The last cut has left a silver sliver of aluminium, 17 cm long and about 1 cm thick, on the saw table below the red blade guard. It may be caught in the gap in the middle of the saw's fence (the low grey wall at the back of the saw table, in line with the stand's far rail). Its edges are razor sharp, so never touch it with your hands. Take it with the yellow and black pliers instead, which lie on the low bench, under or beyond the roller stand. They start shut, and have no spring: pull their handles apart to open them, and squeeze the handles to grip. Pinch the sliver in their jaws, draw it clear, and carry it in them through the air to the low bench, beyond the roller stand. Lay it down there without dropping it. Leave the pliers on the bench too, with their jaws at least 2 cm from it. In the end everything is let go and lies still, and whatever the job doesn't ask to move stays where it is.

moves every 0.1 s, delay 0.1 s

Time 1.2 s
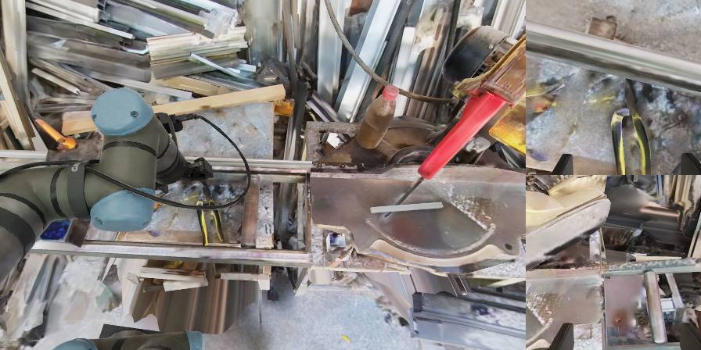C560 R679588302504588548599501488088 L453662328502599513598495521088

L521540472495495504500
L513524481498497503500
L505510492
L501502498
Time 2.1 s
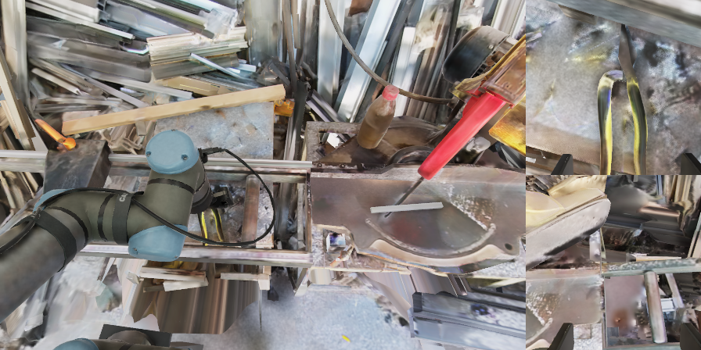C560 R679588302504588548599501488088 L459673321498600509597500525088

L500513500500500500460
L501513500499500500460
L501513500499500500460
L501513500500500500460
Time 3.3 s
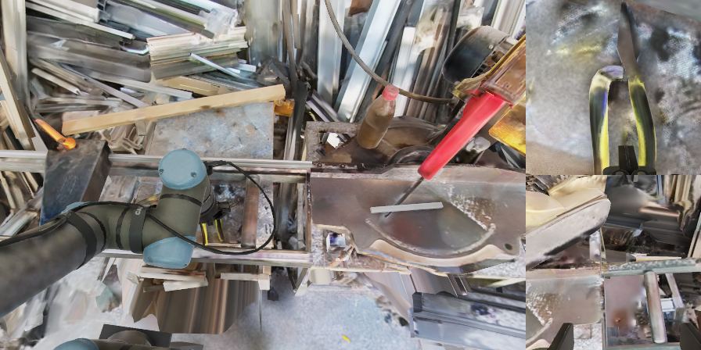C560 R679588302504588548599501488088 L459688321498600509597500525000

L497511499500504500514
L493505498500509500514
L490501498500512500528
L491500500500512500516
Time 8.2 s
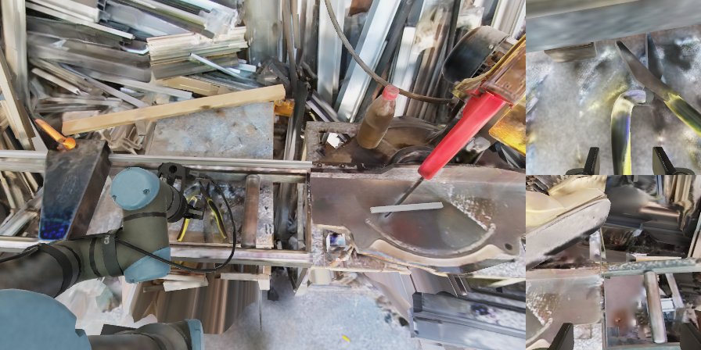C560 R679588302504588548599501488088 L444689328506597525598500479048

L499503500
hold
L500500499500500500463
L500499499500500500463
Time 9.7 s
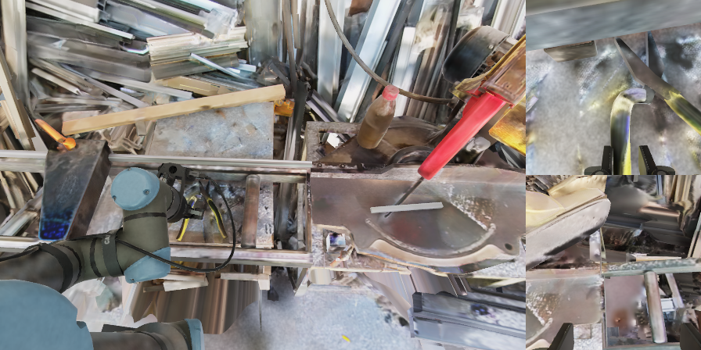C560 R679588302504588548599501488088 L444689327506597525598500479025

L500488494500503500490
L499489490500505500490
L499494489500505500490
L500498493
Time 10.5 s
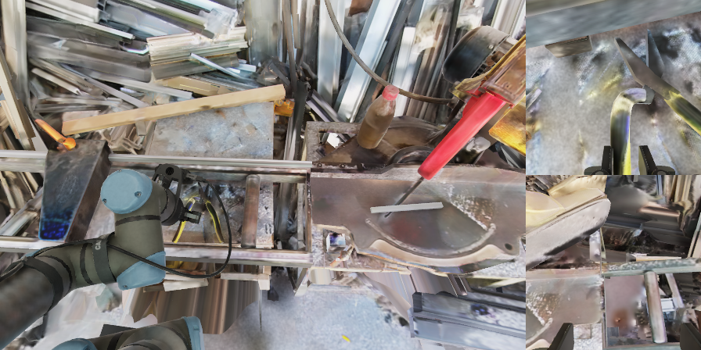C560 R679588302504588548599501488088 L443685324507597525596500474025

L500499497
L500500496500501500490
L500500496
L500500496
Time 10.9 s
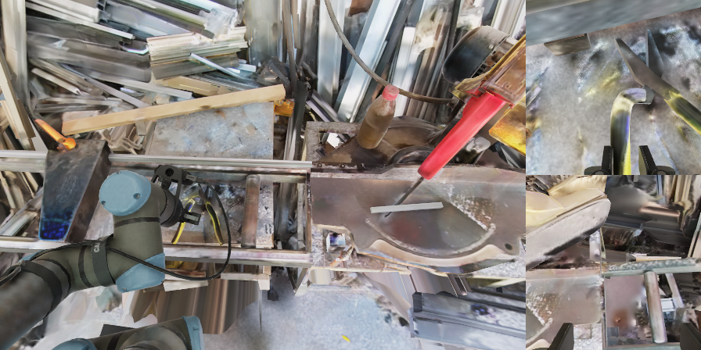C560 R679588302504588548599501488088 L443685323507597525596500473025

L500500497500501500490
L500499497
L500500497
L500500498
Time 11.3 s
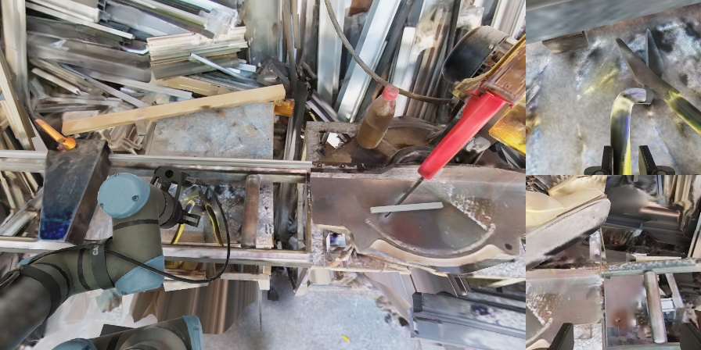C560 R679588302504588548599501488088 L443684322507597525596500471025

L501501498
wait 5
L500485500
L500469500
L499455502
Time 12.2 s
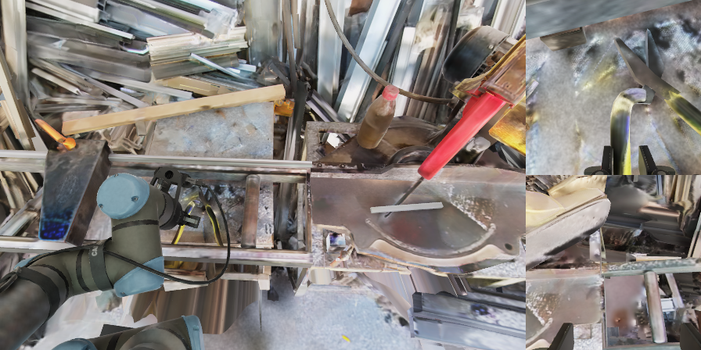C560 R679588302504588548599501488088 L443680321507597524596500471025

L499455501
L499455502
L500455502
L504456502500503500490
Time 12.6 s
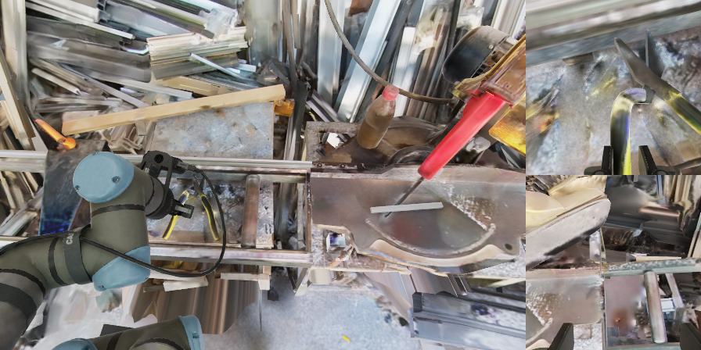C560 R679588302504588548599501488088 L443664322507597525596500471025

L508456501500505500490
L519461503501511501490
L529466504501516502490
L529478503501516502490
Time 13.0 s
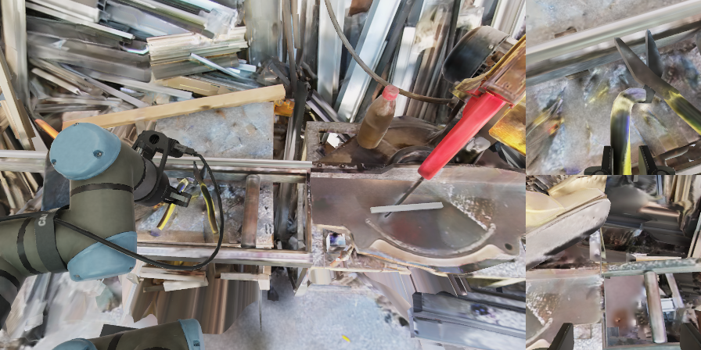C560 R679588302504588548599501488088 L449650322509597524592501461025

L521487502501511502490
L513494502501507501490
L512494503501507501490
L511494503500507501490
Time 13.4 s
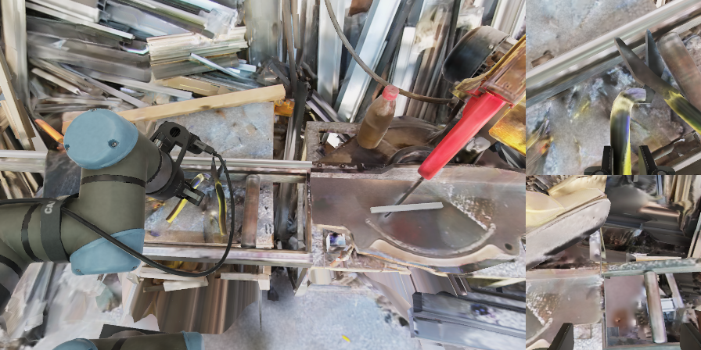C560 R679588302504588548599501488088 L456646323511597524586503450025

L510495501500506501490
L508496501500504500490
L507496501501504500490
L507496502501504500490
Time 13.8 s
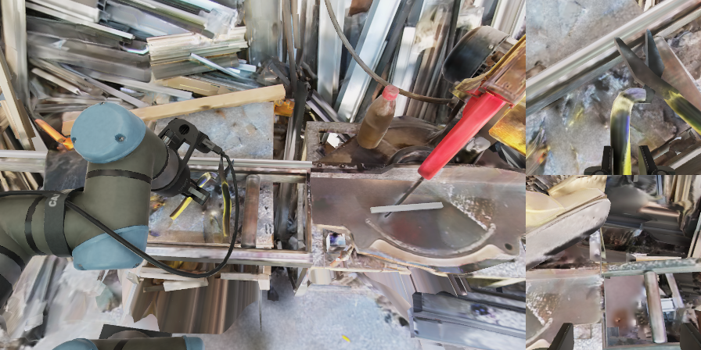C560 R679588302504588548599501488088 L459645323511597523584503445025

L507496502501504501490
L506496502500503501490
L506496502500503501490
L505497502500503500490
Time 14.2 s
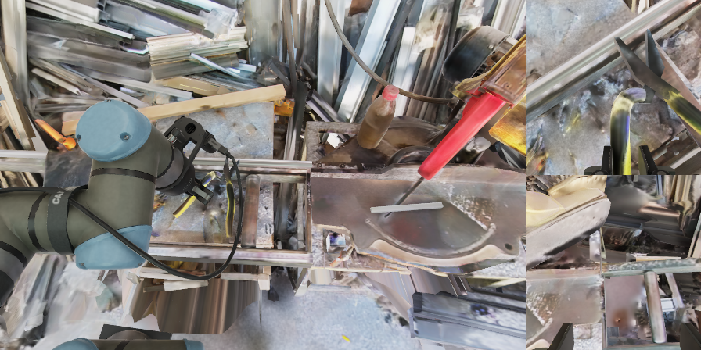C560 R679588302504588548599501488088 L461644323512597523581504442025

L504497501
L504497501500502500490
L504497501500502500490
L503498501500502501490
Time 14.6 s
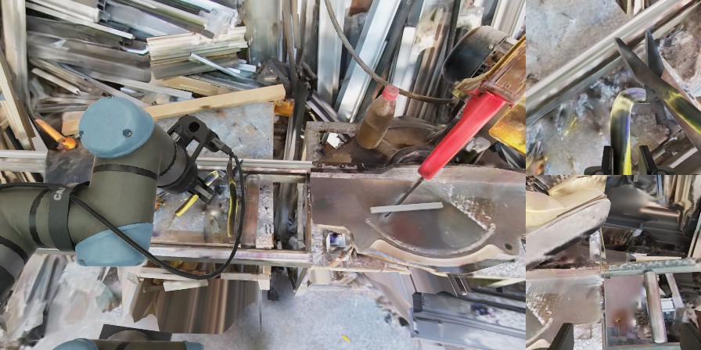C560 R679588302504588548599501488088 L463643323513597523579504439025

L503498501501502500490
L503498501
L503498502501502500490
L502499501
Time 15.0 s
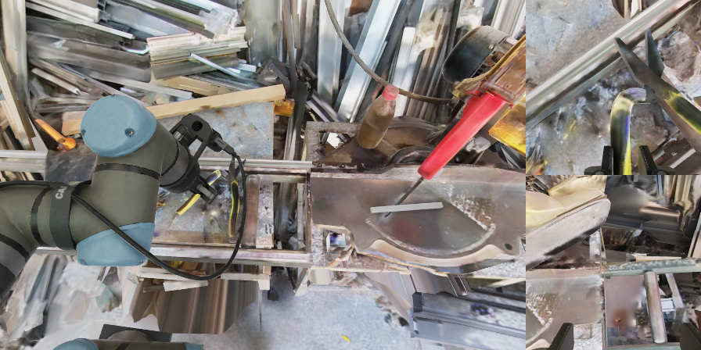C560 R679588302504588548599501488088 L464643323513596523578504438025

L502499501
L502498501500502500490
L503498501
L503498502
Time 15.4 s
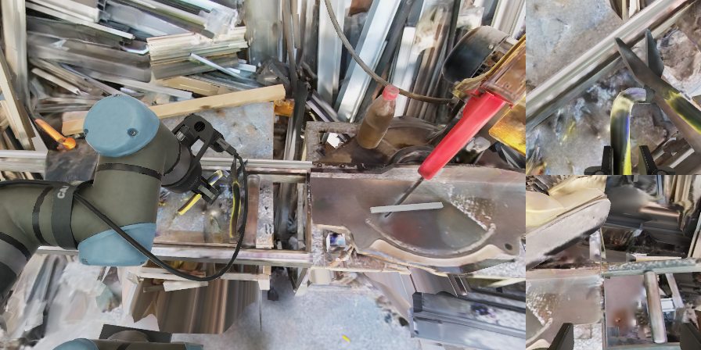C560 R679588302504588548599501488088 L465642323513597523577505436025

L502498502500501501490
L502498502
L502498501501502500490
L502499501
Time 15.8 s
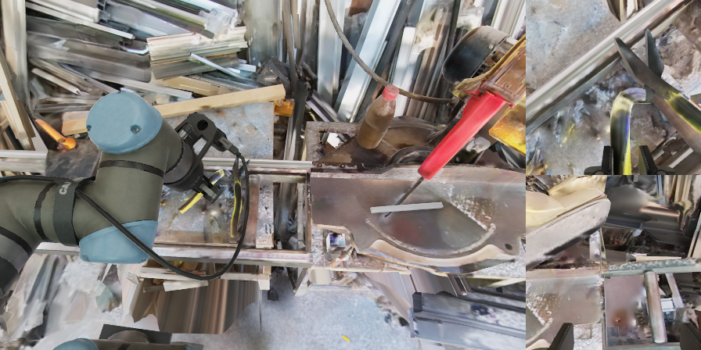C560 R679588302504588548599501488088 L466642323513597522576505435025

hold
hold
hold
L505500503499503501490
L522501509499513501490
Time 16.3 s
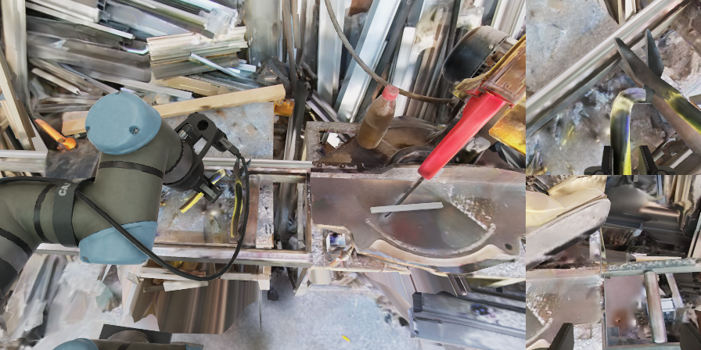C560 R679588302504588548599501488088 L466642324514596523575505434025

L547503517498527501490
L573509522498540500490
L592518522498547500490
L604528515498551499490
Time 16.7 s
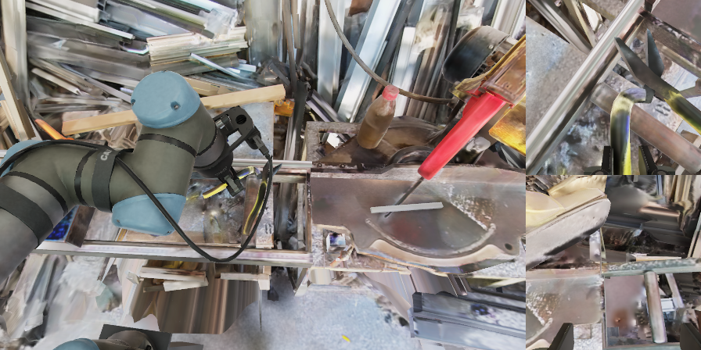C560 R679588302504588548599501488088 L488645330520597513541503409025

L609536505499550499490
L602539495499546499490
L584537489499537499490
L555526490499524499490
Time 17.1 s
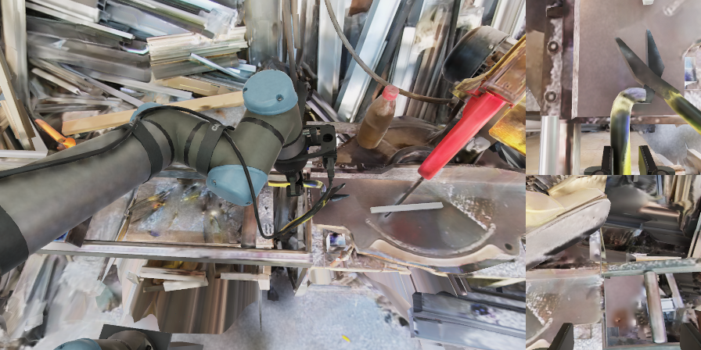C560 R679588302504588548599501488088 L521656331525597500490502401025

L525513495499511499490
L507503499
hold
hold
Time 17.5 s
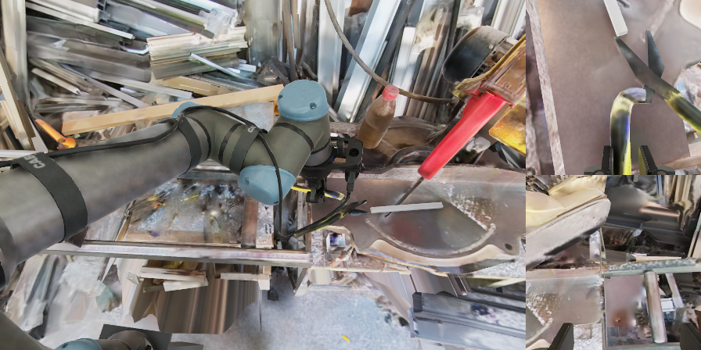C560 R679588302504588548599501488088 L531661329525597495475501403025

hold
L502504500501498500490
L504508499502496500490
L503509498502496500490
L503509498502496500490
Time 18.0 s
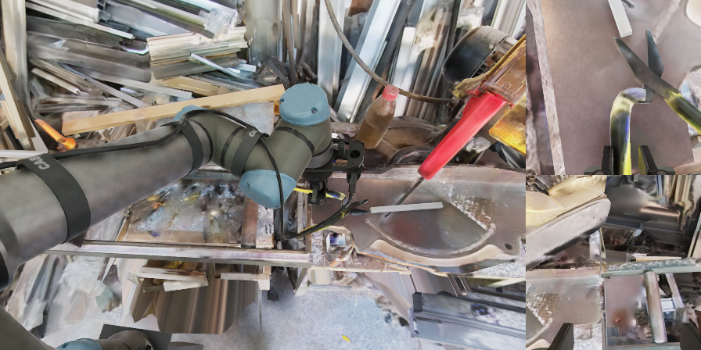C560 R679588302504588548599501488088 L532663328526597497478503402025

L504508498501496500490
L504508498501496500490
L504506499
L505505500
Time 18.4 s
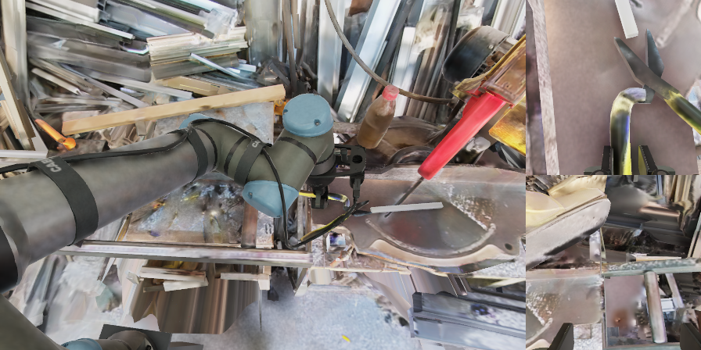C560 R679588302504588548599501488088 L534665328526597500482505402025

L506505501
L507503502
L504502501
L503501500
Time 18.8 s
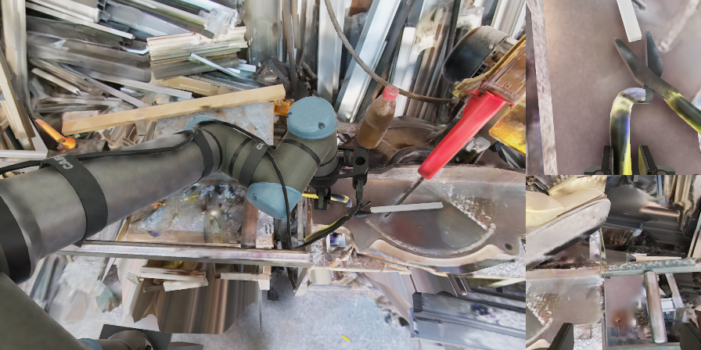C560 R679588302504588548599501488088 L536666328526597500482504402025

hold
L500500500501500500519
L500500500501500500519
L500500500500500500519
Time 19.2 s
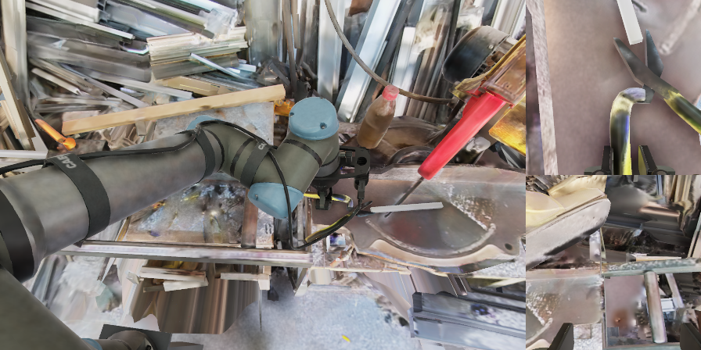C560 R679588302504588548599501488088 L536667328526597500482505402028

L500500500500500500512
hold
hold
hold
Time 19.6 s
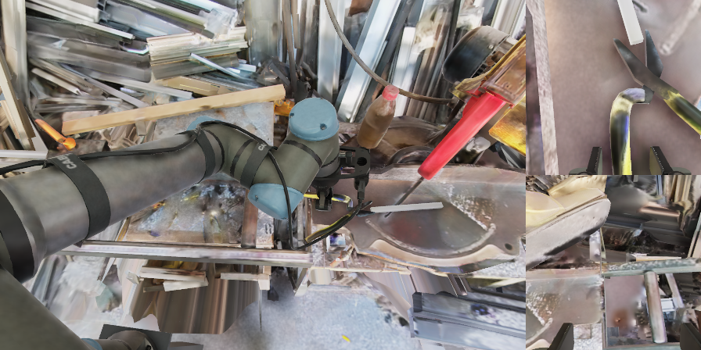C560 R679588302504588548599501488088 L536666329526597500482505402044

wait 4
L500490500498500500500
L500481499496500500500
L500481500497500500500
L500491501
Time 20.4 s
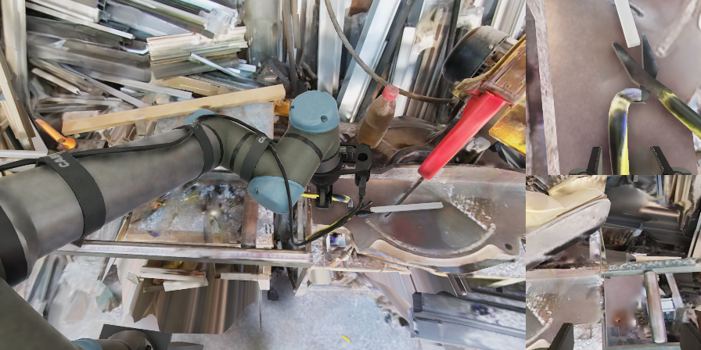C560 R679588302504588548599501488088 L536662328526597497482501402044

L501498501
L501499501
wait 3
L506500498499494496540
L511501494498488492540
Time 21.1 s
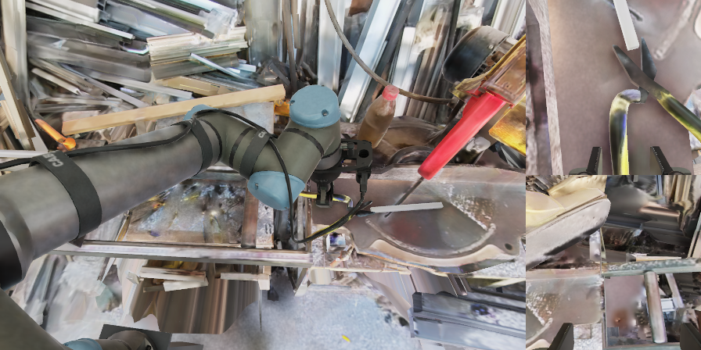C560 R679588302504588548599501488088 L536662328526596498483502401044

L514502491498483490540
L514501491499483490531
L514501491499483490518
L514502490500484489505
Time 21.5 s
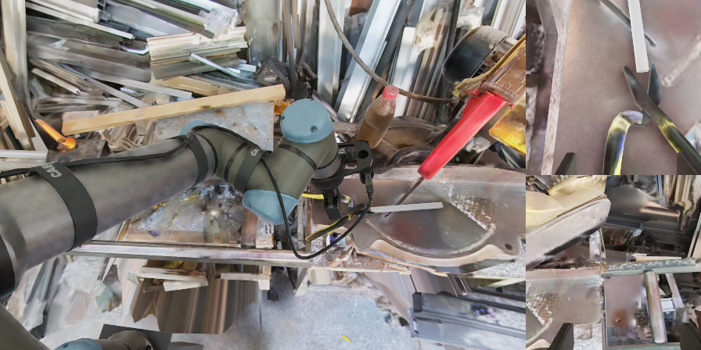C560 R679588302504588548599501488088 L541662326537593502502501400085

L513503491500485489500
L512504492501486490500
L508503495500491494500
L503508496500495498500
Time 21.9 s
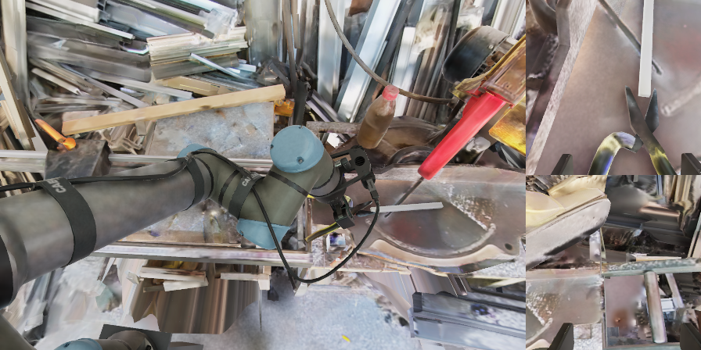C560 R679588302504588548599501488088 L546663323549587511522500402088

L500511499
L500510499
L500510499
L500509498
